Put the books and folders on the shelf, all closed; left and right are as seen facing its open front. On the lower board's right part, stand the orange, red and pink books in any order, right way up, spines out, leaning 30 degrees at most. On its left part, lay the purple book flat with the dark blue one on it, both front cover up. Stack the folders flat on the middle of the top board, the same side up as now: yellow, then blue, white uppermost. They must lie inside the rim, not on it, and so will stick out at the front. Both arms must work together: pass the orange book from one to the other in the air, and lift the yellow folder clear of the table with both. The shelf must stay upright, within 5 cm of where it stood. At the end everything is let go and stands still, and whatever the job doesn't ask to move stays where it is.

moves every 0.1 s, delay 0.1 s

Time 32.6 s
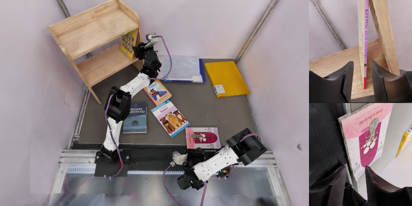C561 R556723298504569573505427568030 L469655431444484582575532558027

R503484507508497498500 L499498499
R503484509507499497500 L499498499
R503484509507499497500 L499498499
R504485509507499496500
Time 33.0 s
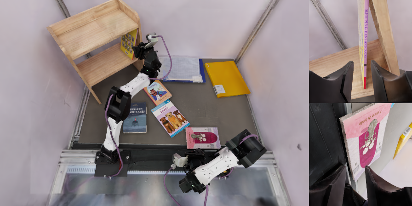C561 R556723297500566575503425566030 L469655431444484582575532558027

R504485508507499496500
R504486507506499496500 L499498499
R504489506505499497500
R504492505503500497500
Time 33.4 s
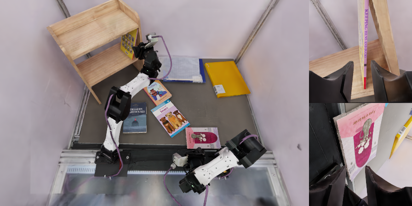C561 R556721298500564577502423564030 L469655431444484582575532558027

R503496503
R502498501
hold
hold
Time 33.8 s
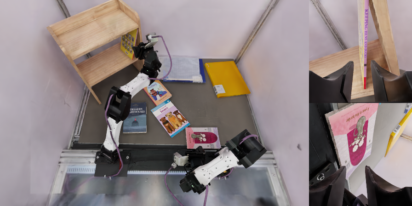C561 R557719300501561579500421561030 L469655431444484582575532558027

hold
R499502499
R499502499
R499502499
R499502499
R499502499
R499501499
R498508499
R497515499
R498523501
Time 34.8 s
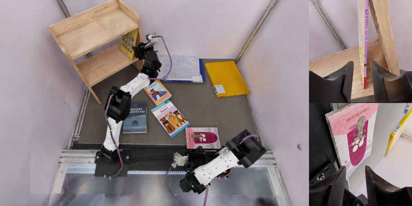C561 R556719299501561579500421561030 L469655431444484582575532558027

R500529503
R503529507502499499500
R504527510505499499500
R503523512505498499500
